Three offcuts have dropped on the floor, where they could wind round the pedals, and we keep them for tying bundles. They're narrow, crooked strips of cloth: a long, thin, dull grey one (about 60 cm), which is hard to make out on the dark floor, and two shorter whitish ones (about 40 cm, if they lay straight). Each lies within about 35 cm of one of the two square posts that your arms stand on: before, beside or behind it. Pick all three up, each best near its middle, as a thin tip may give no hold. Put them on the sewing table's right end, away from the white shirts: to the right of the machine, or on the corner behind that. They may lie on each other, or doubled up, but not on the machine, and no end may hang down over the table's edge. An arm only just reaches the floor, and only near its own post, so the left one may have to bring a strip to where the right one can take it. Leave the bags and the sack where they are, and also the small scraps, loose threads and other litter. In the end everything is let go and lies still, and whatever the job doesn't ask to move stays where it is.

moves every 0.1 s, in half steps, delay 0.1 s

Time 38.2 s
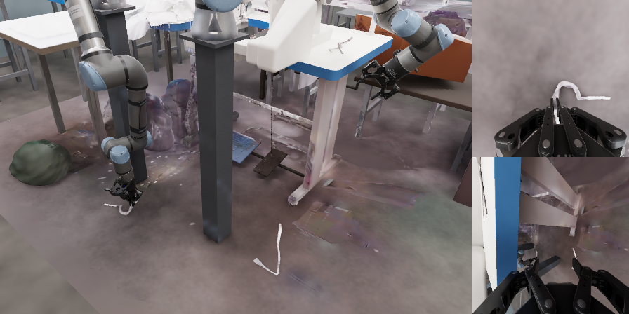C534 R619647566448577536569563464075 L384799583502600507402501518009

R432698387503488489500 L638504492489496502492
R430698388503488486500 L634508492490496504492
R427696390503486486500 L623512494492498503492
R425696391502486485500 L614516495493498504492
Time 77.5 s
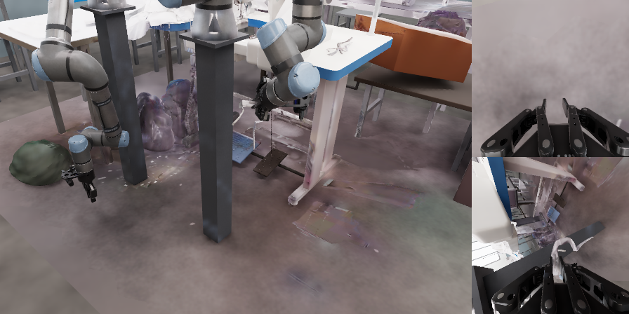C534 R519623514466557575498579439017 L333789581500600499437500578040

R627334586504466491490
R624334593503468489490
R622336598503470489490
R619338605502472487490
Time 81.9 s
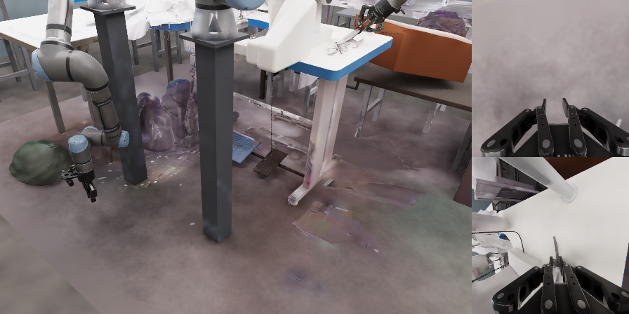C534 R632607656449577539559564452017 L333789581500600499437500578040

R498500504
R499500503500500500518
R498500501500500500518
R500500500500500500518
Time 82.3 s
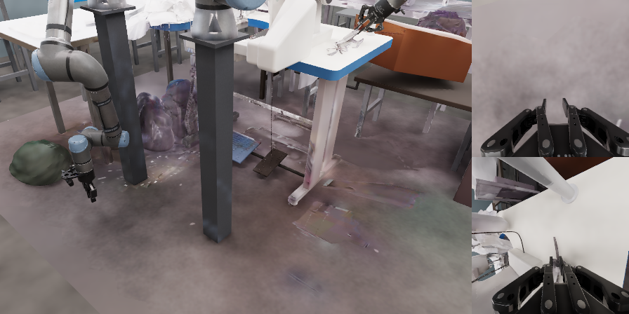C534 R631607657448576539559564452017 L333789581500600499437500578040

R500500500500500500518
R500500500500500500515
hold
hold
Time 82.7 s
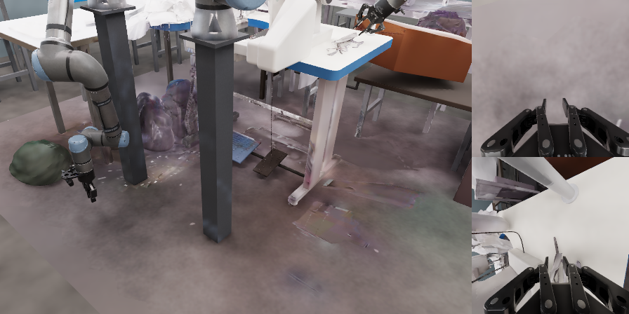C534 R631607657448576539559564452035 L333789581500600499437500578040

hold
hold
hold
hold
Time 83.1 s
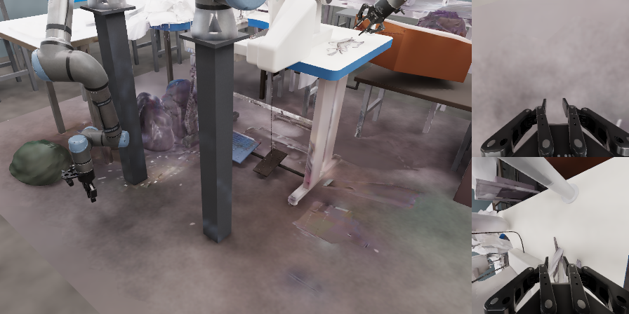C534 R631607657448576539559564452035 L333789581500600499437500578040

hold
R506488491
R514478484
R526454451
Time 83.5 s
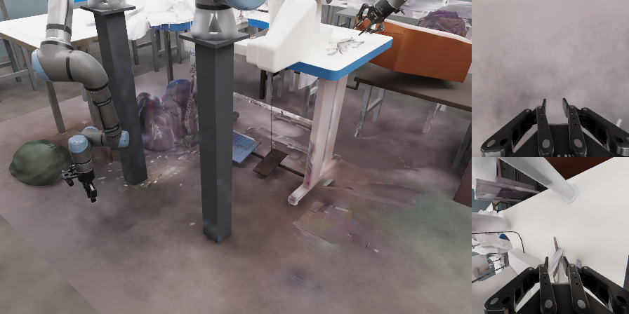C534 R631607657448576538559564452035 L333789581500600499437500578040

R536430418
R541412376
R538402342
R531402316
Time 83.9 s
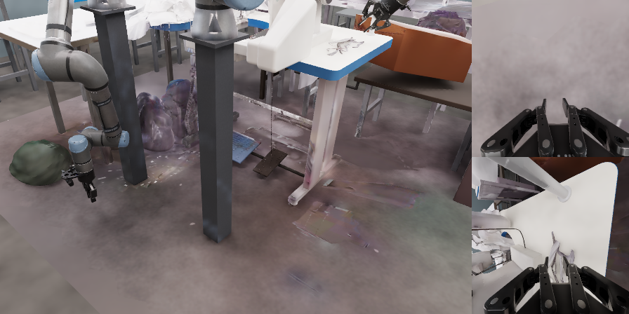C534 R636599646448576538559565452035 L333789581500600499437500578040

R523406298
R516412290
R510418289
R506434320
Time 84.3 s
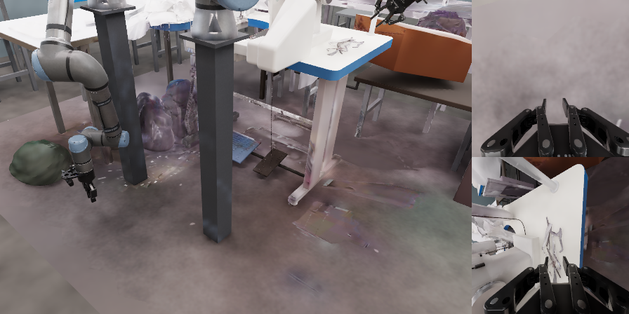C534 R638588622448576538559564452035 L333789581500600499437500578040

R501448351
R500464398
R500476436
R499484465
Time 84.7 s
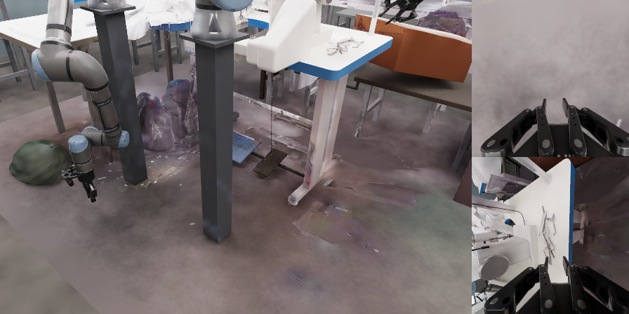C534 R639583606448576538559565452035 L333789581500600499437500578040

R500490481
R501492490
R501494494
hold
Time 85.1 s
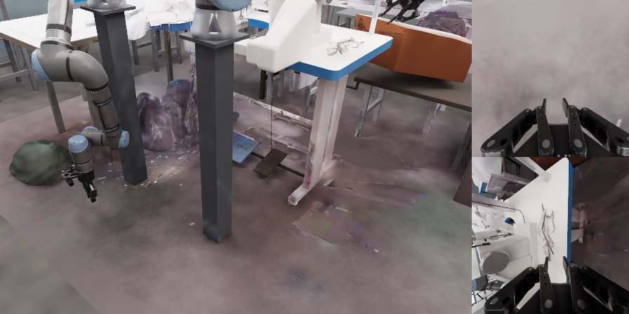C534 R639582604448576539559564452035 L333789581500600499437500578040

hold
hold
hold
hold
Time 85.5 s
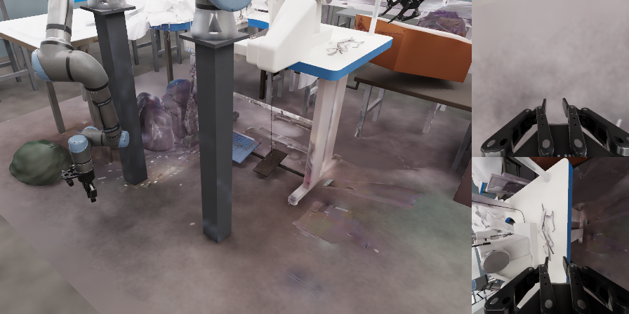C534 R639582603448576539559564452035 L333789581500600499437500578040

hold
hold
hold
hold
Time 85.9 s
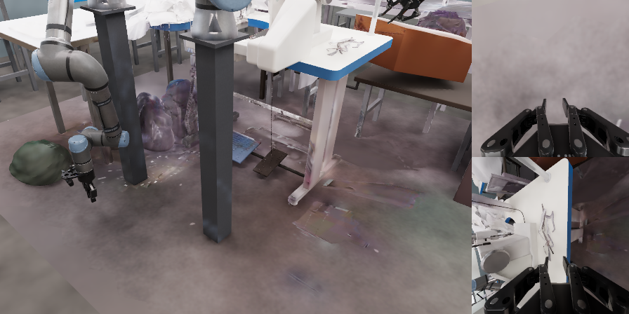C534 R639582603448576539559564452035 L333789581500600499437500578040

hold
hold
hold
hold
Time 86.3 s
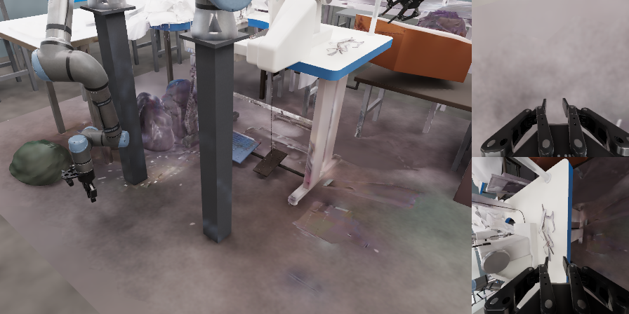C534 R639581604449577539559564452035 L333789581500600499437500578040

hold
hold
hold
hold
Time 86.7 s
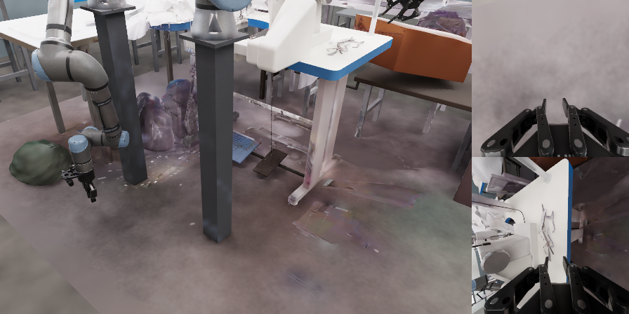C534 R639582604448577539559564452035 L333789581500600499437500578040

done
